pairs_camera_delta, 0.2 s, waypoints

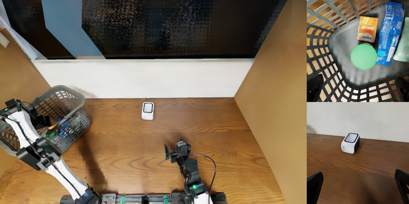R 115 240 764, -31 -62 72, 95 -24 21, 97. L -675 159 787, -26 49 83, 82 -34 46, 97. Camera 916, 0 -64 -77

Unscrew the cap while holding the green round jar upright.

R: position x=+0 y=+0 z=+0 | L: position x=+3 y=+6 z=+10 rotation rx=+4.1 ry=-9.1 rz=-16.7 grip=+1
